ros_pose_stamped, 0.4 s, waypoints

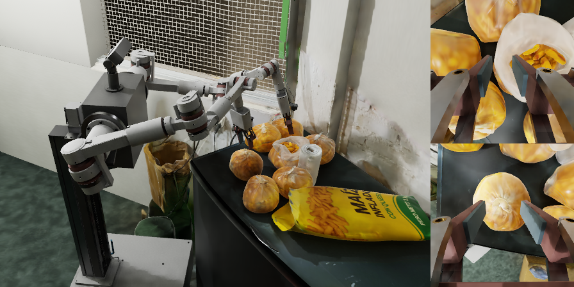R 503 69 165, 17 18 -97, 74 -68 1, 49. L 692 225 149, 30 1 -95, 6 -100 1, 28. Camera 538 -1500 1235, -9 82 -56, 99 10 0
right_pose: {position: {x: 0.5031, y: 0.0691, z: 0.1647}, orientation: {x: -0.908, y: -0.399, z: -0.115, w: 0.047}}
right_gripper: {position: 0.0489}
left_pose: {position: {x: 0.6920, y: 0.2248, z: 0.1486}, orientation: {x: -0.988, y: -0.029, z: -0.152, w: 0.000}}
left_gripper: {position: 0.0275}

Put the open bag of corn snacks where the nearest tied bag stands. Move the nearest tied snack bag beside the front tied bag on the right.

right_pose: {position: {x: 0.5043, y: 0.0721, z: 0.1248}, orientation: {x: -0.906, y: -0.404, z: -0.113, w: 0.048}}
right_gripper: {position: 0.0486}
left_pose: {position: {x: 0.6920, y: 0.2247, z: 0.1073}, orientation: {x: -0.988, y: -0.035, z: -0.148, w: 0.001}}
left_gripper: {position: 0.0282}
